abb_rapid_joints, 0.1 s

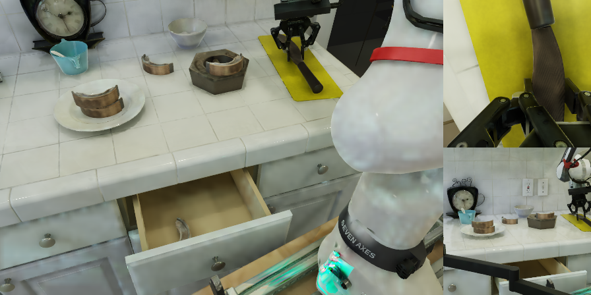R joints -19 27 -7 -108 -8 130 14, 538 -284 231, -16 -10 -98, 54 83 -17, 37. Camera -130 374 714, 62 -38 -69, -51 -86 1
MoveAbsJ [-18.5,26.5,-6.9,-108.4,-8.3,130.1,13.7], vmax, fine, tool0;
g_MoveTo 36.9;

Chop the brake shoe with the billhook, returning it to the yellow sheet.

MoveAbsJ [-20.6,19.7,-5.6,-112.0,-2.7,126.9,8.8], vmax, fine, tool0;
g_MoveTo 0.0;
